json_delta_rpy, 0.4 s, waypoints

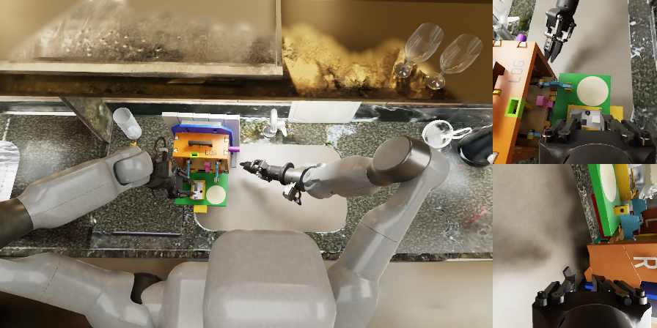R 446 -7 70, 34 77 -54, 27 47 84, 27. L 328 151 180, 7 -44 -90, -100 -6 -5, 29. Camera 50 -5 1217, 33 -1 -94, 1 -100 1

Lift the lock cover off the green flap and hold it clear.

{"right": {"rotation": {"roll": 0.0, "pitch": 0.0, "yaw": 0.1}}, "left": {"position": {"x": -8.0, "y": 9.0, "z": -0.6}, "rotation": {"roll": 3.7, "pitch": 2.3, "yaw": -5.6}}}
